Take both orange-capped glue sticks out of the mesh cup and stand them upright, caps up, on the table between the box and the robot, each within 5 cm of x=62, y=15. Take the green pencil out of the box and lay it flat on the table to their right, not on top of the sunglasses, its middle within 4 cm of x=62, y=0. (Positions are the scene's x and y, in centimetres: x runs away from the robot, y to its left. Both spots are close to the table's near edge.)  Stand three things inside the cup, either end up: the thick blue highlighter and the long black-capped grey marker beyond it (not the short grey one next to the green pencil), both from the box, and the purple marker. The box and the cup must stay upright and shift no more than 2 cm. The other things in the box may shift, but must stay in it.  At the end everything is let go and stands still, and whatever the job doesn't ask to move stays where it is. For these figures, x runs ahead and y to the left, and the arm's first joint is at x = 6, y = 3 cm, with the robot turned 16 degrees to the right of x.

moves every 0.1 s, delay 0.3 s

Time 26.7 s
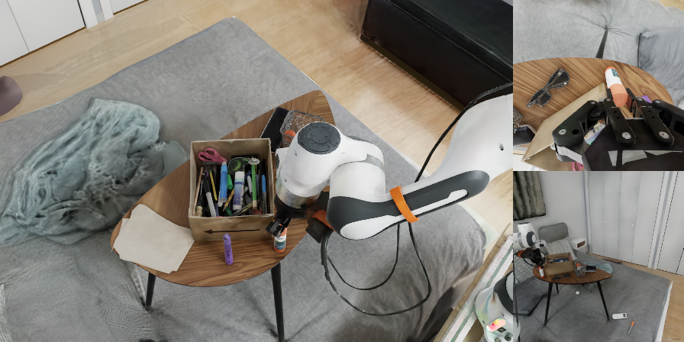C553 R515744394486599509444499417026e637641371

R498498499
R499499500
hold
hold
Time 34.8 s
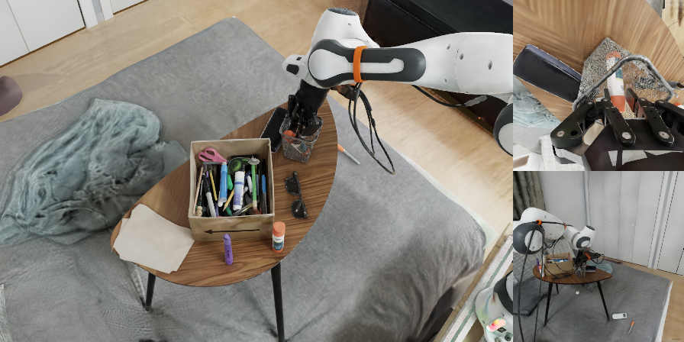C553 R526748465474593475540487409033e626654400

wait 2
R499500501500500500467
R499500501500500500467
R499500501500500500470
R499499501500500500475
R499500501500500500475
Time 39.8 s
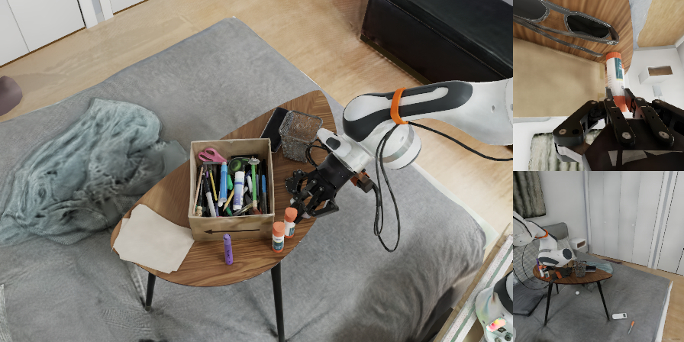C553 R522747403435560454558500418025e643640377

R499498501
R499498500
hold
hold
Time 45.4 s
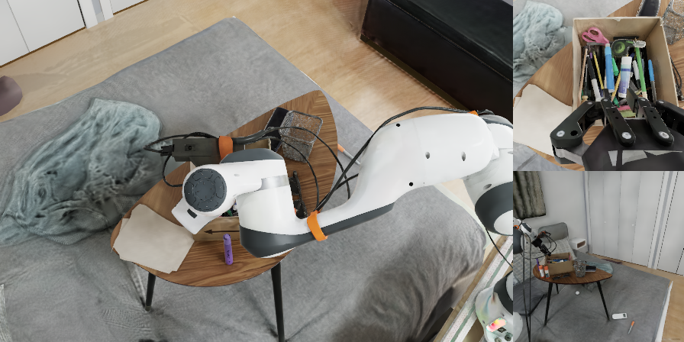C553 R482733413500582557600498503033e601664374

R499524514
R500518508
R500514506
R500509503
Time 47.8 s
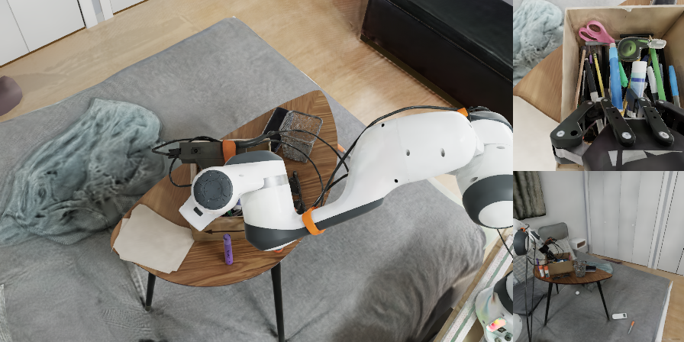C553 R481747422498582557600500504033e600666378

R498500499500501500479
R498501500500500500488
R498501500500500500489
R498494500500500500489
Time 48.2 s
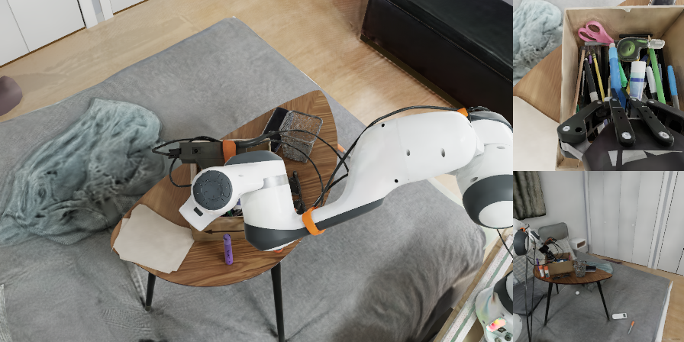C553 R482747422498582557600500504011e600666378

R498486500
R498470500
R497456500
R503442506495503503490
R511433512490507506490
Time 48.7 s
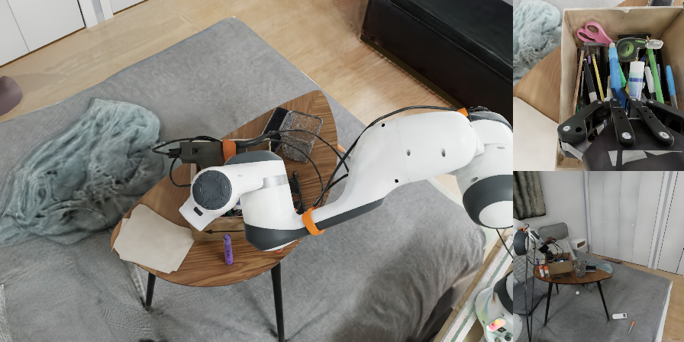C553 R482746422499582557600499503011e600666378

R524432525481513511490
R534435535475518515490
R541440543471522518490
R544445545470523519490
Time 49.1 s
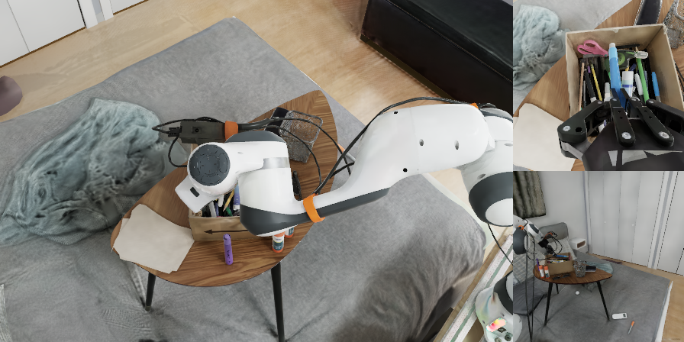C553 R483733424500585552600503495011e603663379

R546454541470524519490
R546463537471524519490
R546473535471524519490
R545480535472525520490
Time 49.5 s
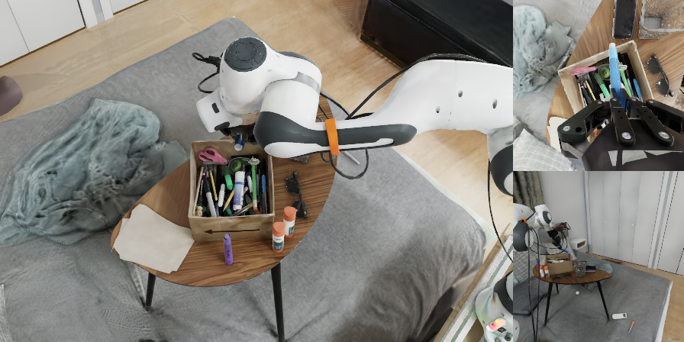C553 R494715437493597525593516467011e614655386

R544489538472526520490
R544496540473527521490
R542501540475526520490
R541503539477525519490
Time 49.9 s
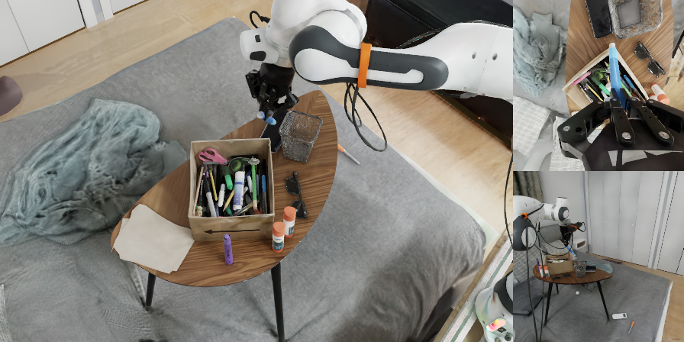C553 R507707448478597495577515437011e625650392

R534503531483520516490
R527501525488516513490
R519500517494511509490
R513498512497508507490
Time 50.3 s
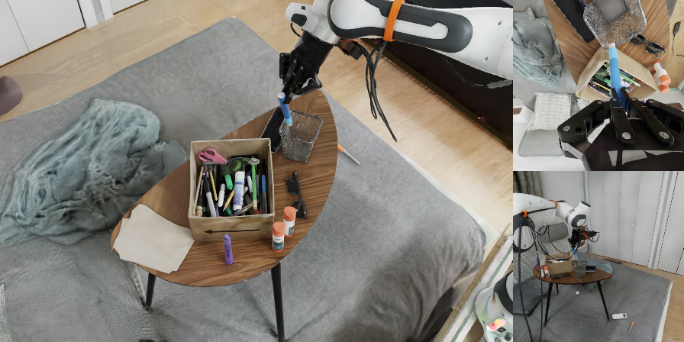C553 R518707460457587475555503416011e635647395

R509497508501505505490
R507497507503504504490
R506497507504503503490
R506497507504502503490
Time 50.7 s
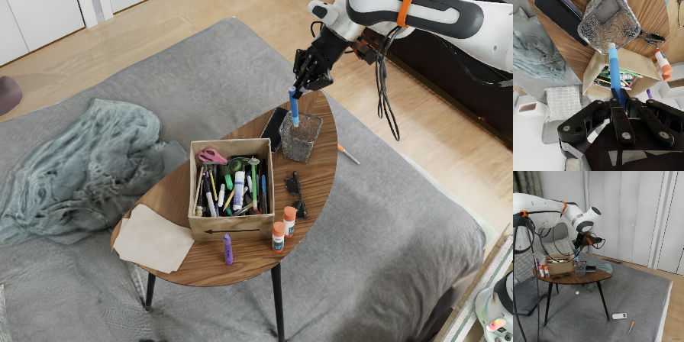C553 R523708464448579469545495411011e638646396

R506497508504502503490
R506497508505502503490
R506498506504502502490
R505498503503501501490
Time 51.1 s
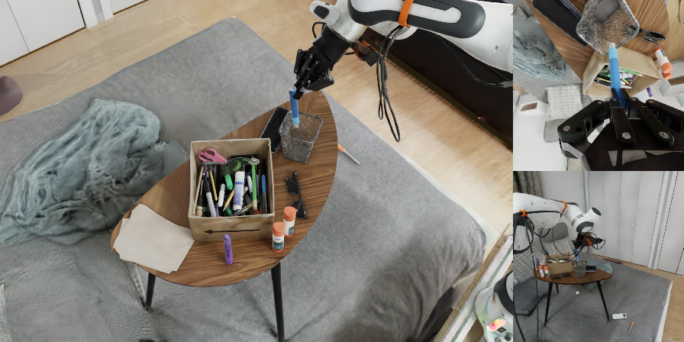C553 R524708464447579469544495411011e639646395

R502499500
hold
R498501500
R497502501
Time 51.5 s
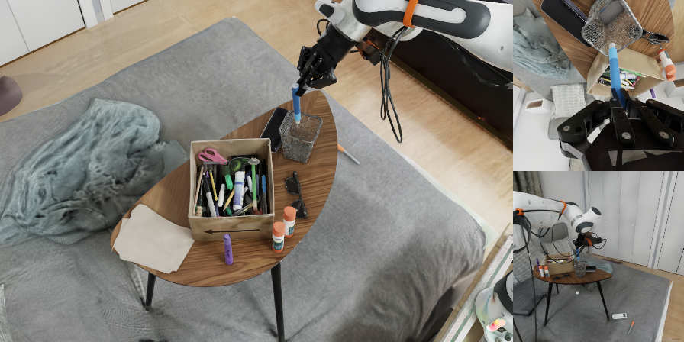C553 R525707466445579473543499410011e640645394

R498501501
R498501501
R498501502
R498500502
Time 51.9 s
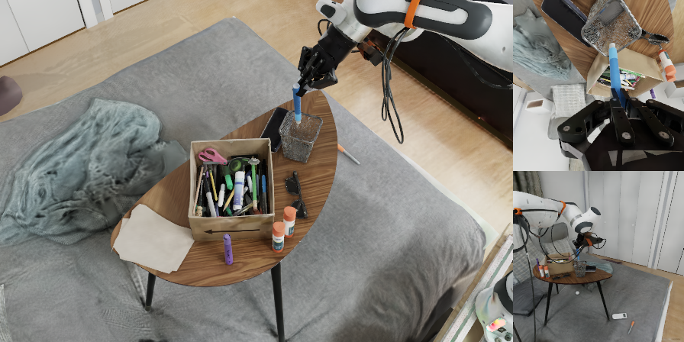C553 R525707465444579474543500410011e641645393

R498500502
R498500502
R498500502
R498500502
R498500502
R498499501
R498499501
R498499501
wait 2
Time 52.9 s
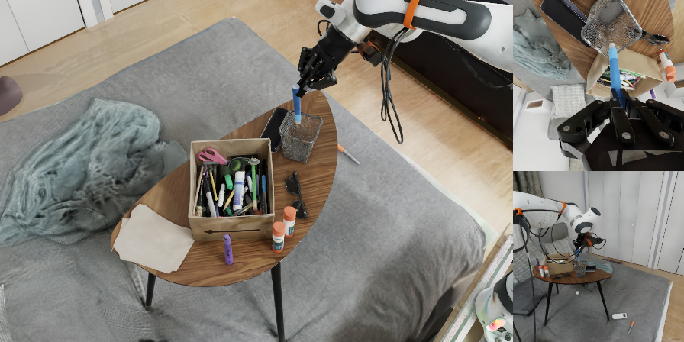C553 R525707466445579473543500410011e640645393

hold
hold
hold
R501508499
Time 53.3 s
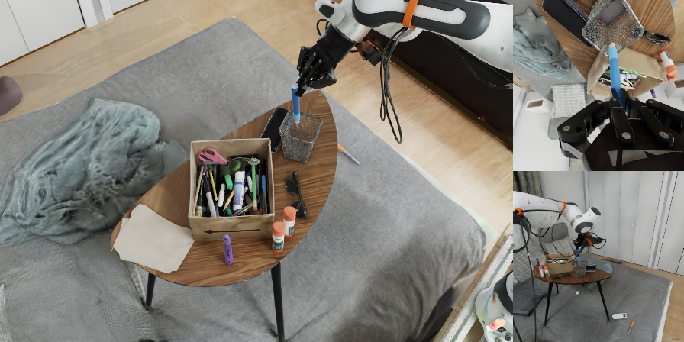C553 R525707466444579473543500410011e640645393

R500517499
R499535500
R499549499
R500557498
R501559497
R503551496
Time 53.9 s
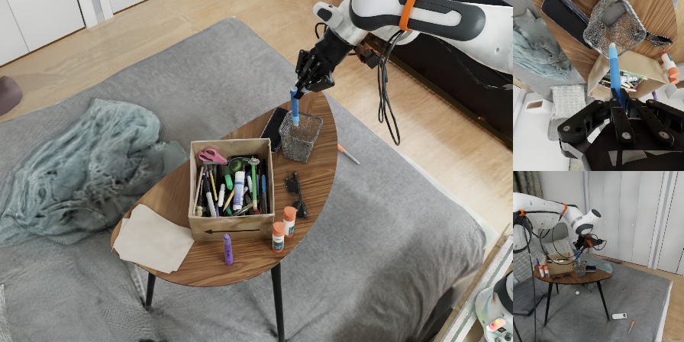C553 R524712467445579473543499410011e639646395

R504544496
R504532495
R504524495
R504517495
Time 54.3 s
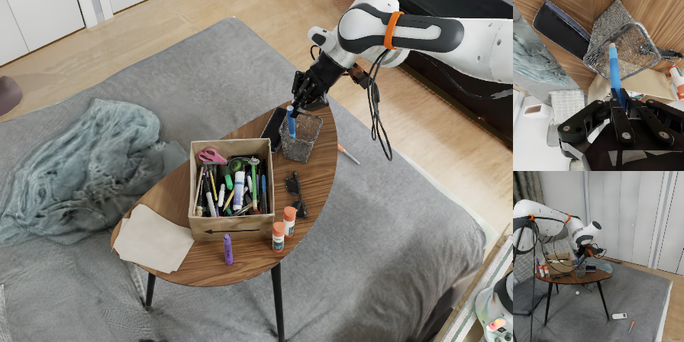C553 R523729467445579473543499410011e636648398

R504514495
R504510495
R504506495
R504504495
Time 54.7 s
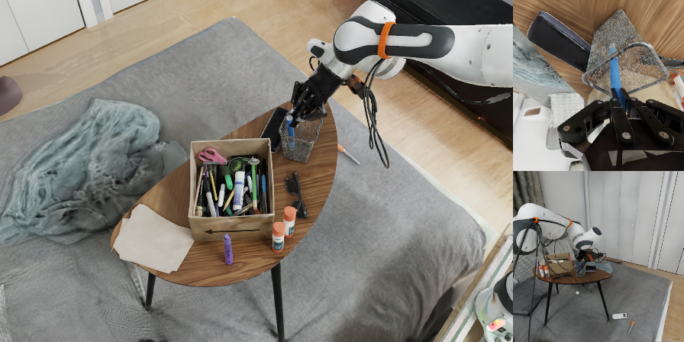C553 R523736467445579473543499410011e635649399

R504503495
R504503495
R504503495
R504502495
